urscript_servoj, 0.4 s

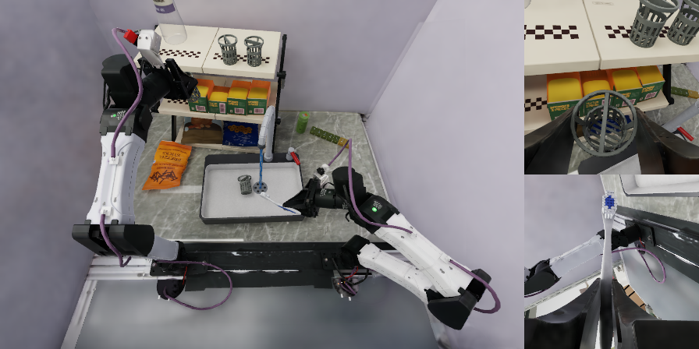R joints 36 44 40 -28 -29 82, 131 -68 236, 31 83 -46, -28 -38 -88, 13. L joints -2 84 101 -23 23 -9, 433 228 454, 90 -42 -9, -40 -89 20, 57. Camera -131 33 864, 51 -3 -86, -3 -100 2
servoj([0.6312, 0.7608, 0.6919, -0.4937, -0.5029, 1.4390]) # right
rq_move(218) # right
servoj([-0.0368, 1.4695, 1.7615, -0.3956, 0.4093, -0.1627]) # left
rq_move(86) # left

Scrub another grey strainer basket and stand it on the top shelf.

servoj([0.6312, 0.7608, 0.6920, -0.4937, -0.5043, 1.4390]) # right
rq_move(255) # right
servoj([-0.0695, 1.7430, 2.2533, -0.4750, -0.0082, -0.0057]) # left
rq_move(207) # left
